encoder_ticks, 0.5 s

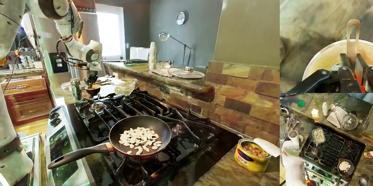R joints 20 29 28 -108 7 138 92, 413 501 56, -19 24 -95, 80 60 0, 13. Camera 197 -540 373, 50 79 -35, 84 -54 -1
2270,2382,2368,816,2124,3613,3094,13

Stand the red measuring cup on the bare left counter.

2257,2330,2376,839,2142,3538,3091,0
